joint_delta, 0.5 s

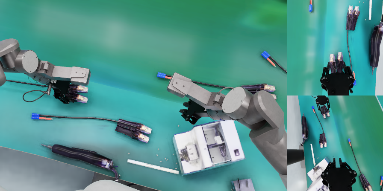R joints 55 48 -53 -117 13 68 65, 370 -74 166, 12 44 -89, 98 -21 2, 15. L joints -107 74 130 -103 -31 18 -54, 366 294 54, 3 -34 -94, -100 -9 0, 54. Camera 108 -16 1061, 29 7 -95, 25 -97 0

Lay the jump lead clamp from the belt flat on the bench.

R566478415507551494468499 L558518468503522487513482
